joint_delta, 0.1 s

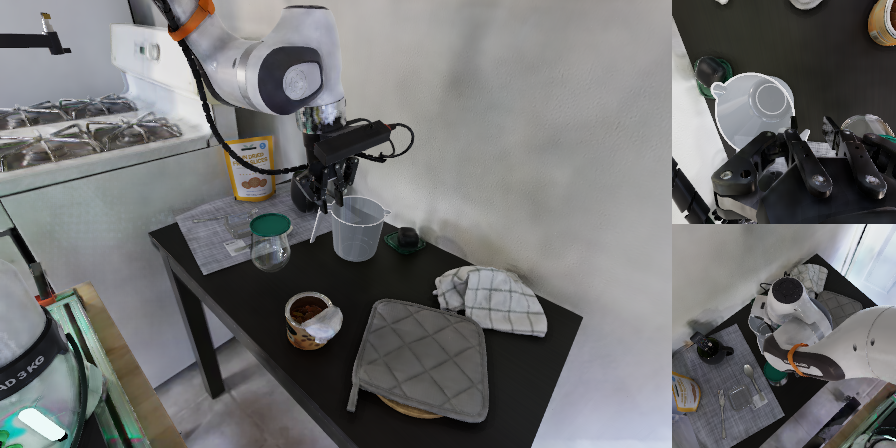R joints -18 5 16 -139 -7 153 -75, 527 -16 167, 14 -2 -99, -97 20 -14, 36. Camera 104 -442 507, 60 58 -54, 71 -70 3

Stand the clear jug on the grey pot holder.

R510535499539471484532499
